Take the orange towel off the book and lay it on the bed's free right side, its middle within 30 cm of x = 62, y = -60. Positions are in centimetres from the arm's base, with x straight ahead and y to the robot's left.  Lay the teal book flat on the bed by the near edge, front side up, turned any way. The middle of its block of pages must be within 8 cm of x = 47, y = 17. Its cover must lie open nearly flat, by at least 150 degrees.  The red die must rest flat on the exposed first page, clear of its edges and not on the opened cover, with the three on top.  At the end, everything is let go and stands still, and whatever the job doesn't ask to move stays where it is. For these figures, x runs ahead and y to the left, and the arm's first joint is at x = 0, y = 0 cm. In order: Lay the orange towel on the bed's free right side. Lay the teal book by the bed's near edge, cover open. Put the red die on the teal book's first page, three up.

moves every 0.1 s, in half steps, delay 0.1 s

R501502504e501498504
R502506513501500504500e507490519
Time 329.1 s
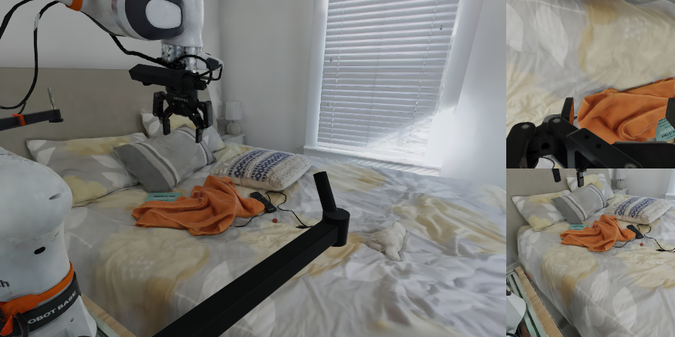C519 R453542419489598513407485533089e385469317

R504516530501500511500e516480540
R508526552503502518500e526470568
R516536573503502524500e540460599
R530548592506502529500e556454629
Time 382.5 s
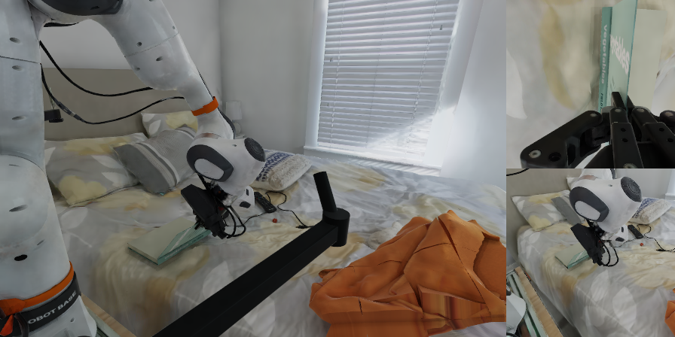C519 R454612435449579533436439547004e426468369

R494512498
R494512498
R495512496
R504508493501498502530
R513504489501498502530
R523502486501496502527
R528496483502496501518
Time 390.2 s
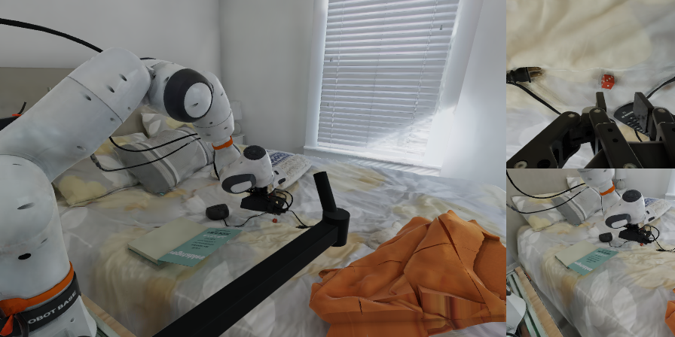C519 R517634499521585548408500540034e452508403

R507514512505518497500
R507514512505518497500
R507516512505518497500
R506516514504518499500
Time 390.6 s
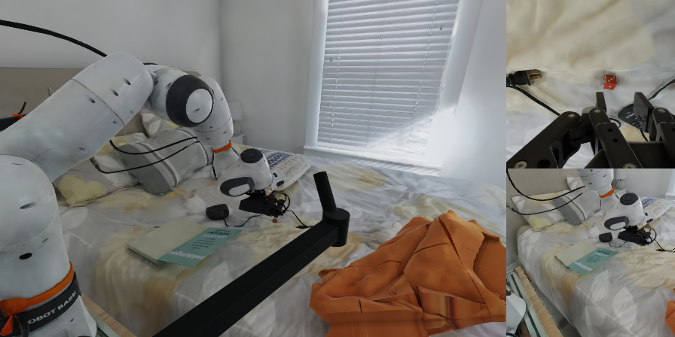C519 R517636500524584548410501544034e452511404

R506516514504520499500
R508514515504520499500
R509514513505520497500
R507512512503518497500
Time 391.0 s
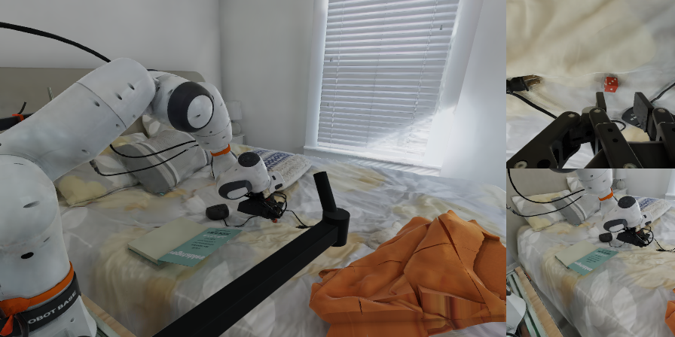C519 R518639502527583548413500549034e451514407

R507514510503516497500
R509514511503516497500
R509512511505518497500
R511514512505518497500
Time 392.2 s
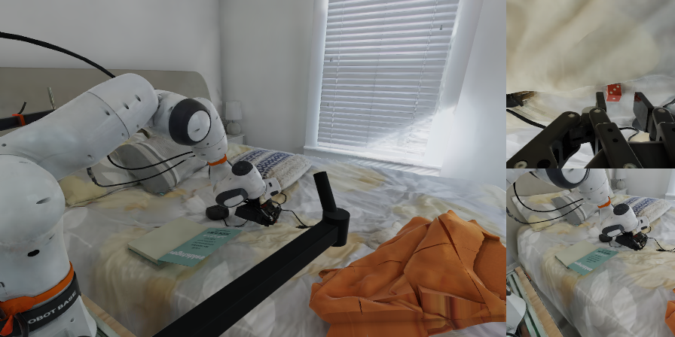C519 R520646507535581547419500559034e447524413

R508512515502512499500
R504508514502510499500
R506508514502508501500
R508508515502508501500
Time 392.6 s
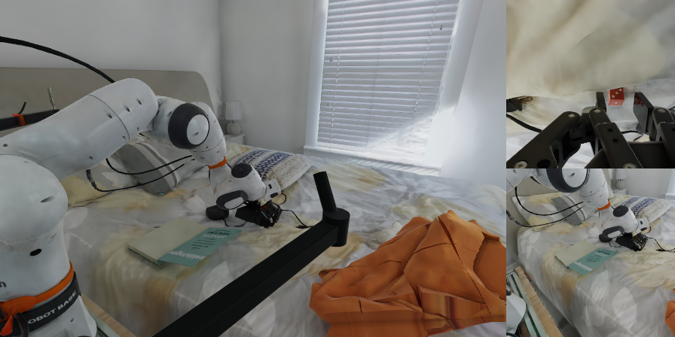C519 R520648508536581547421501561034e446527415

R508510515502508501500
R506512516502506501500
R504510516501506502500
R504510516501506502500
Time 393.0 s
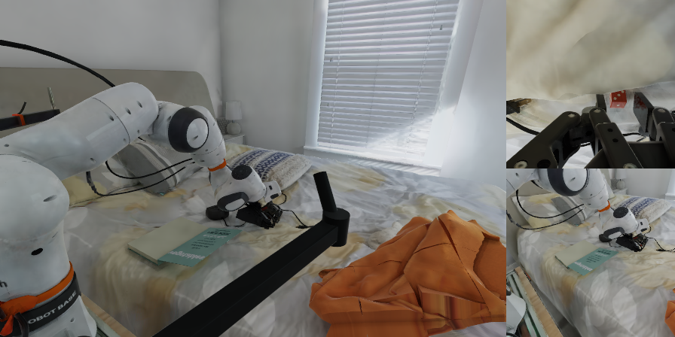C519 R521650509537580547421501561034e445530416

R506510516501506502500
R505510518501506502500
R505512520501506502500
R501514517501506502500
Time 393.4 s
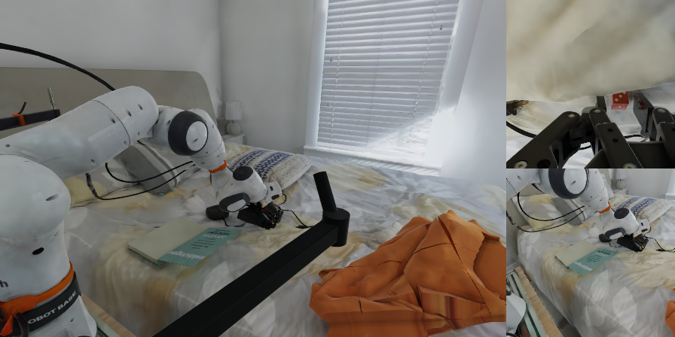C519 R523650511538580547421501562034e445532417

R496514513
R493516508
R491516508
R490516505501504504500
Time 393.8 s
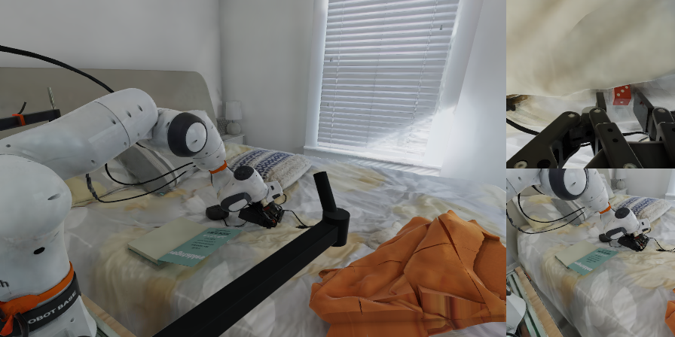C519 R524650512538580547421501562034e444534417

R488516505
R488516505501504504500
R488516505
R488516505
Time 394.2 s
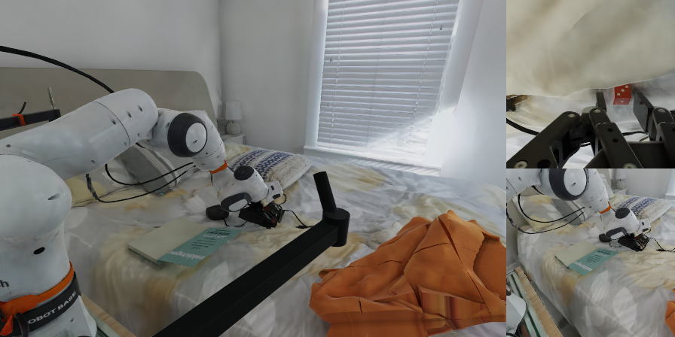C519 R524650512538579547422501562034e444534418

R488516505499502504466
R489516503499502504466
R489516503499502504470
R494516498499502502480
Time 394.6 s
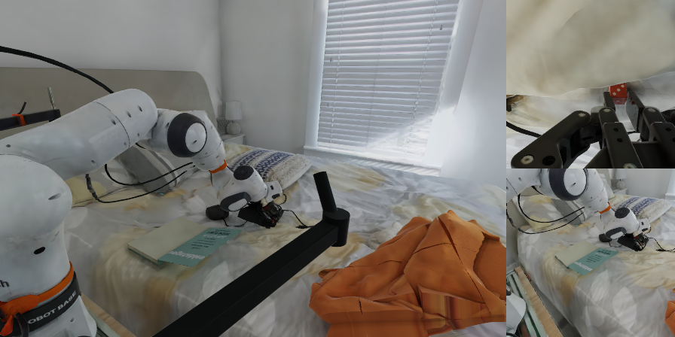C519 R523650513538579547422501563015e443534418

R492516498499502504486
R492516498499502504486
R490516497499502504486
R490516497
R490516497
R490516497
R490516497
R490516497
R490516497
R490516497
R490516497
R483480487487498509490
R474446476475496516490
R458424465467494520490
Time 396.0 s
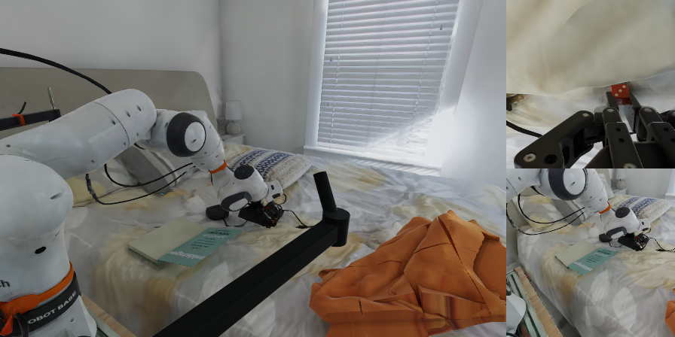C519 R523650513536582544421502561015e440532419

R444402457465496521490
R433398445465498519490
R428406433465498519490
R424422424466498517490
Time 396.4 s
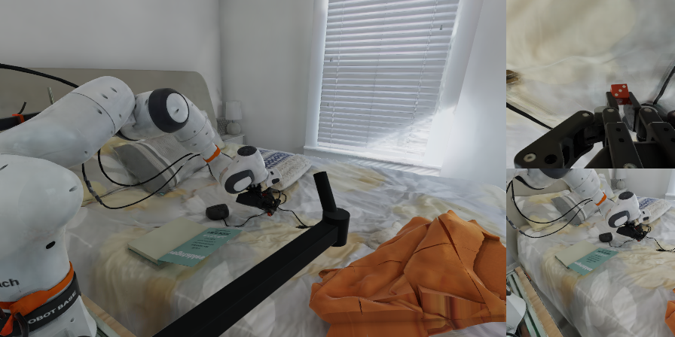C519 R515640512526591531417504556015e431522422

R421434421468500518490
R418440422468500518490
R418440424468498516490
R417440428468498516490
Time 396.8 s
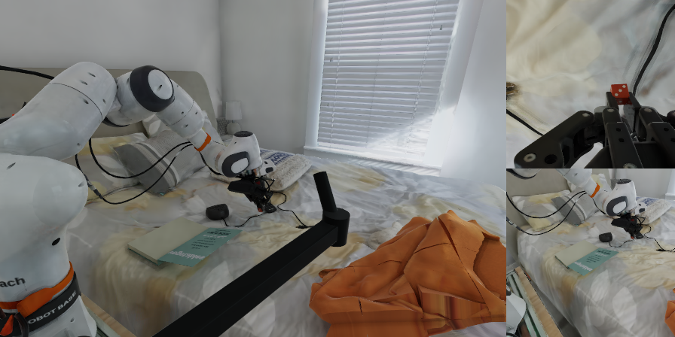C519 R504634506518597517415507552015e423512421

R416438430470498516490
R416438432470498516490
R418436432470498516490
R419436433471498514490
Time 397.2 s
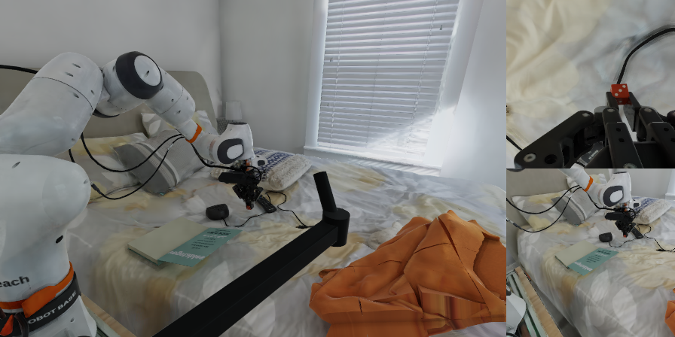C519 R492629500510599502412508548015e418506420

R421436435471498514490
R421440435471498514490
R421442435471498514490
R422448438471498514490
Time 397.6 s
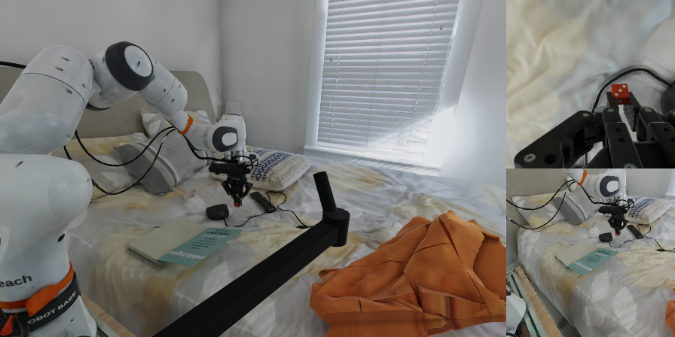C519 R480623494502599487410508543015e414502419

R424454440471498514490
R424462445471498514490
R424470447469498514490
R425480451469498514490
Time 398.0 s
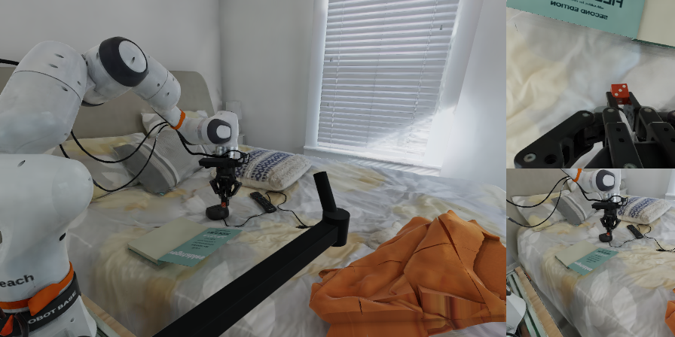C519 R468621487495596471408507539015e411500418

R424486453469496512490
R427492456469496512490
R431496459469496512490
R433500460468496511490
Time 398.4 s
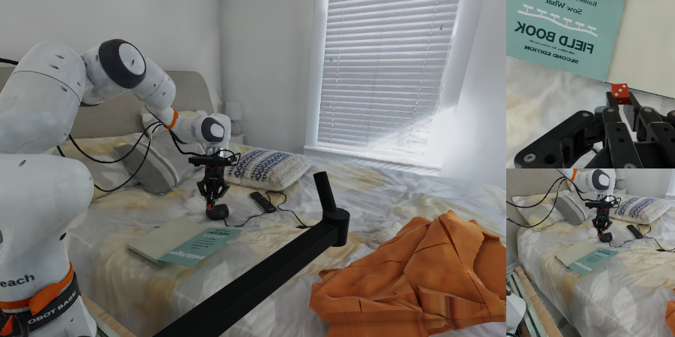C519 R454621480488589456406504534015e410502419

R434502460468494511490
R436502463468494510490
R435502465468494510490
R435500465468494510490
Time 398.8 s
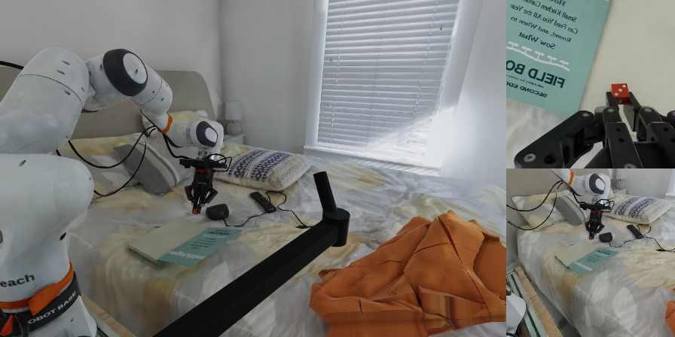C519 R442623474483579442405501530015e408506422

R435500465468494510490
R441502466469494508490
R446506470471494508490
R458510473476496505490
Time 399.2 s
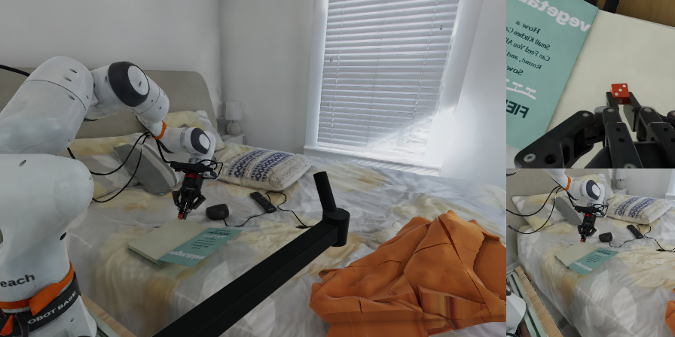C519 R430625468480568429403498526015e407512425

R467514478482496503490
R484508485488498499490
R493506490492500498490
R496506491495502496490
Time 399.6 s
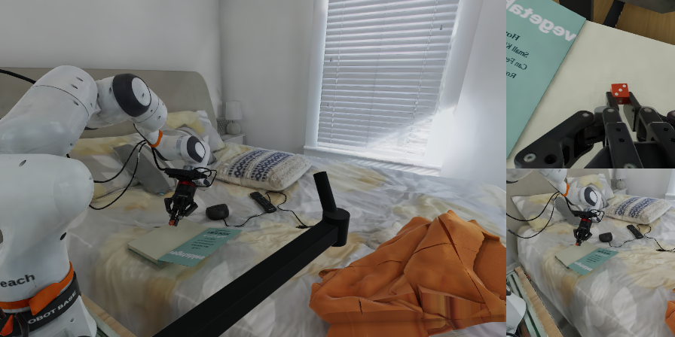C519 R425629465479562424403497524015e406518426

R498506491
R500500494
R501500496
R501502496
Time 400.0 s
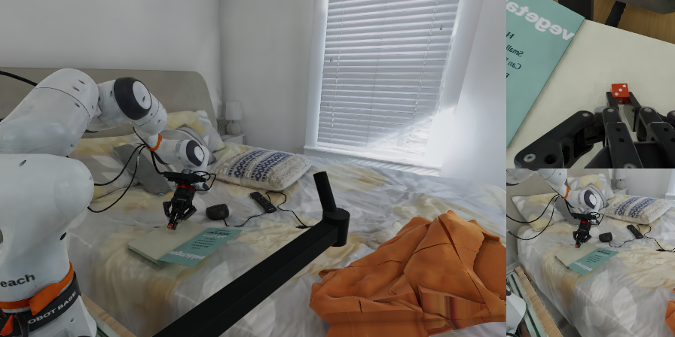C519 R424632464479560423403497524015e406519427

R501504496
R501508496
R501510498
R502506499
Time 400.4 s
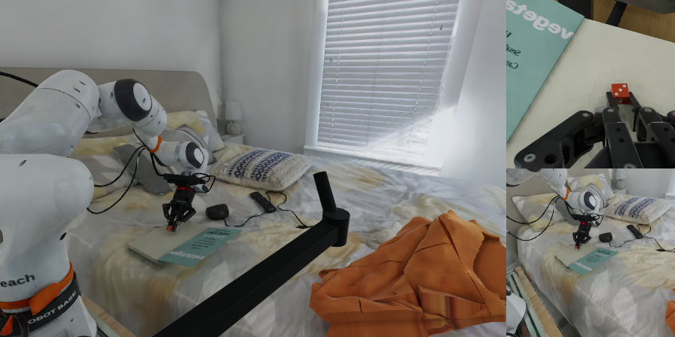C519 R424634463480560423403497524015e406520427

hold
R504496501
R503494503
R503494503
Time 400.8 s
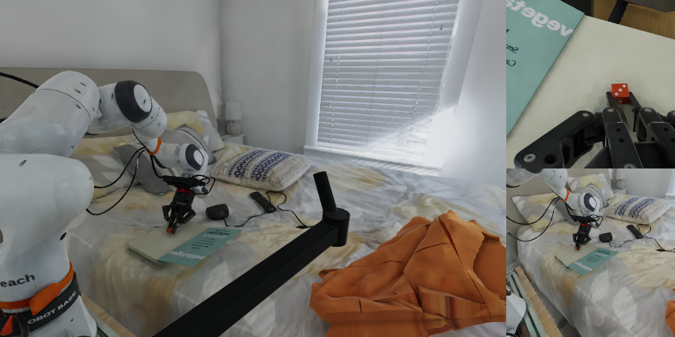C519 R424635463480560423403498524015e406521428

R502492501
R502490499
R503488497
R501490496
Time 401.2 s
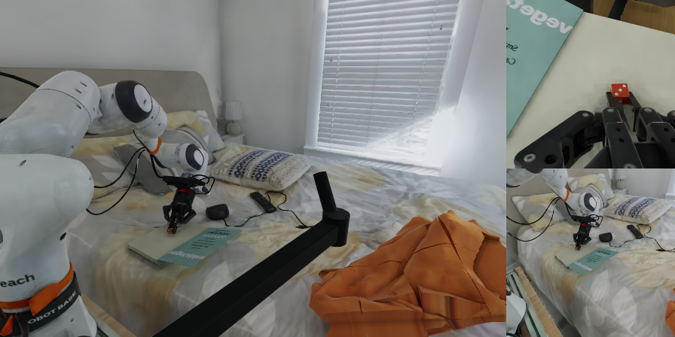C519 R424635464480561423403499525015e406520427

R499492496
R498496493
R497498495
R499500496
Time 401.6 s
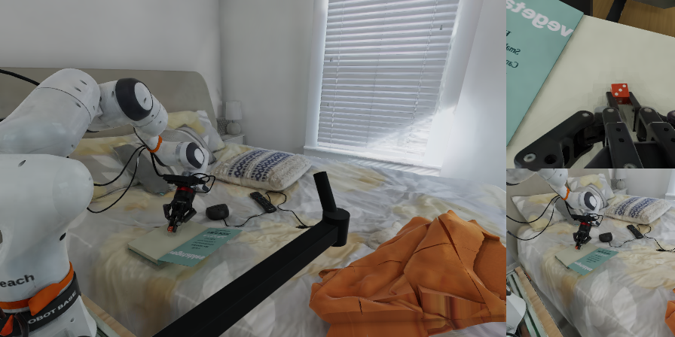C519 R424634463479561424403499525015e407519427

hold
hold
hold
hold
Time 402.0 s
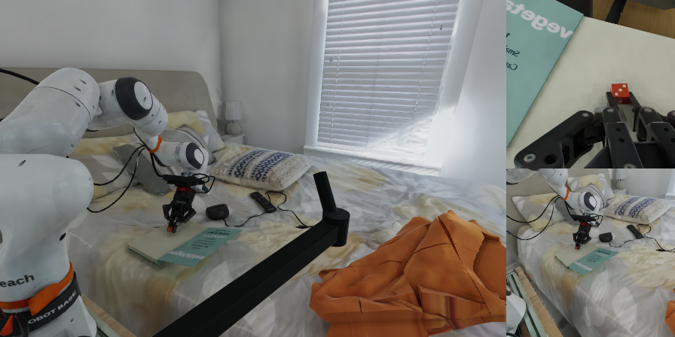C519 R424634463479561424403499525015e407519427

R499506502
R499510502
R499510502
R500510500
R500508500
R500508500
R502508501
R501508502
R501508502
R501508502
R501508502
R501506502
R501504502
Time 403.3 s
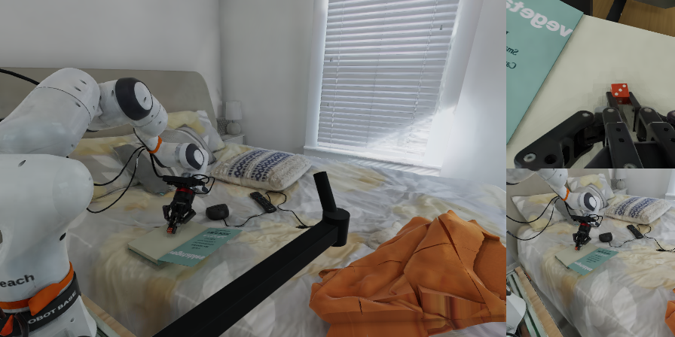C519 R424635462479561424403499525015e407519427

R501502504
R501500504
R500500506
R501498504
